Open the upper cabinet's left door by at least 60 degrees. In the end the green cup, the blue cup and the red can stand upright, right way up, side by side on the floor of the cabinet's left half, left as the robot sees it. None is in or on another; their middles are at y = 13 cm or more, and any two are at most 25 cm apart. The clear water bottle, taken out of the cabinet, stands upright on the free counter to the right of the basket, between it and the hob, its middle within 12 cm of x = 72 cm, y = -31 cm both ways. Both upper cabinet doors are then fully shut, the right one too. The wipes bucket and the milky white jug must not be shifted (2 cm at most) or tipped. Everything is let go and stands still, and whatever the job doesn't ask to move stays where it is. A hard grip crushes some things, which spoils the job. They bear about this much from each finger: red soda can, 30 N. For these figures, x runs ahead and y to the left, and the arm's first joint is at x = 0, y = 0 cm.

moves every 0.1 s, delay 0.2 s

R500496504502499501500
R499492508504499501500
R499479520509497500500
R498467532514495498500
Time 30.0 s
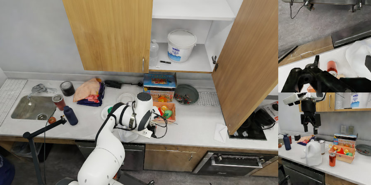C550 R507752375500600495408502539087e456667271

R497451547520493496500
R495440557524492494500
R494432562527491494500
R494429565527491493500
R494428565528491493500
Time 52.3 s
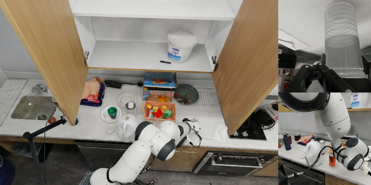C550 R613817430556565552431500573065e520708346

R507503497
R506503497
R506503497
R505503497
R504503497
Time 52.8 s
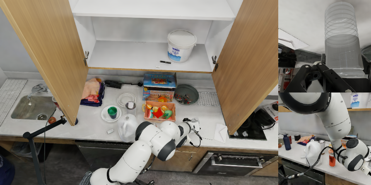C550 R614817431556564552432500573065e521710346

R502503498
R500503499
R499503499
R499503499
R499503499
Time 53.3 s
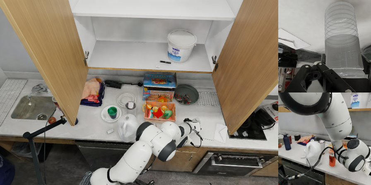C550 R615817430556564552432500574065e521710345

R495498496499500501522
R491494492498500502522
R480482482497500503522
R470468473495500505515
R461452466494500506506
R453441460493500507500
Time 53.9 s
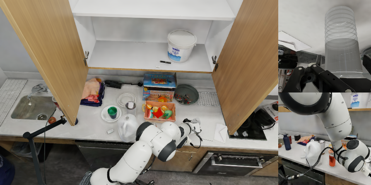C550 R613818428556565551432500574088e520706344

R440437464491498509500
R429436469490496510500
R416437485489492510500
R409439497489489510500
R405442505489487509500
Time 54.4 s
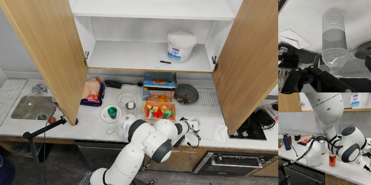C550 R599800422549572548431499572088e509688336

R407444507489487508500
R409447507488487507500
R411449507488487507500
R411453507490488506500
R412457507491489505500
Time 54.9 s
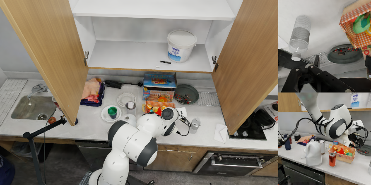C550 R567783432533582546420499560088e491673326

R411465507492490504500
R411471507493492503500
R410479508494494502500
R411484507495495501500
R412490507497496500500
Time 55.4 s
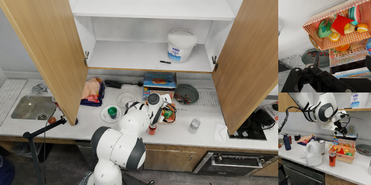C550 R535771442522587544412498547087e479667319

R413493507498497499500
R415496506498498499500
R416496507498498499500
R418497508
R420499510499499498500
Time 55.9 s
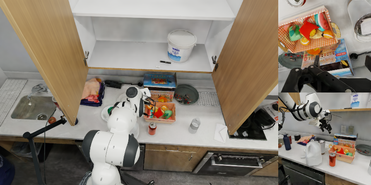C550 R500771450517588545408498540087e473666319

R422507511500499498500
R424516512501500497500
R429531510503501497500
R433542509504501496500
R442550506506502496500
